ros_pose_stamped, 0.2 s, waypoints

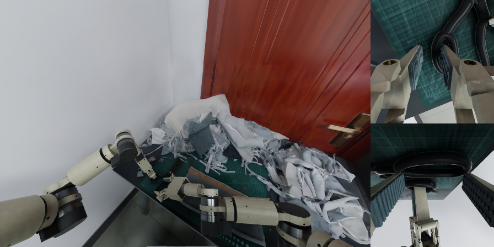R 415 118 27, 36 65 -67, -87 49 0, 65. L 476 171 26, 4 -20 -98, -78 -62 9, 21. Base. Camera 121 -2 675, 78 0 -63, 0 -100 1
right_pose: {position: {x: 0.4146, y: 0.1179, z: 0.0272}, orientation: {x: -0.463, y: 0.787, z: 0.207, w: 0.351}}
right_gripper: {position: 0.0652}
left_pose: {position: {x: 0.4763, y: 0.1711, z: 0.0255}, orientation: {x: 0.897, y: -0.430, z: 0.060, w: 0.082}}
left_gripper: {position: 0.0214}
base: {forward: 0.0000, left: 0.0000, turn_left: 0.000}

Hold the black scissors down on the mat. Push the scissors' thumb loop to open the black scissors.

right_pose: {position: {x: 0.4146, y: 0.1178, z: 0.0272}, orientation: {x: -0.463, y: 0.787, z: 0.207, w: 0.351}}
right_gripper: {position: 0.0643}
left_pose: {position: {x: 0.4846, y: 0.1731, z: 0.0245}, orientation: {x: 0.876, y: -0.473, z: 0.054, w: 0.082}}
left_gripper: {position: 0.0206}
base: {forward: -0.0001, left: -0.0002, turn_left: 0.000}
